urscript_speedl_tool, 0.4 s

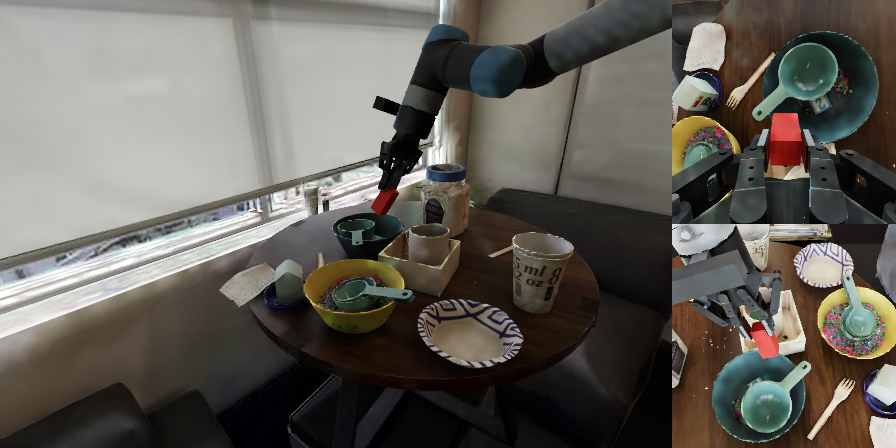R 101 205 709, -39 92 -1, 63 28 72, 27. Camera 393, -3 38 92, 100 7 0

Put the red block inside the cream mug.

speedl(in_tool([-0.199, 0.012, 0.003, -0.63, -0.68, 1.20]), a=5)
rq_move(255)
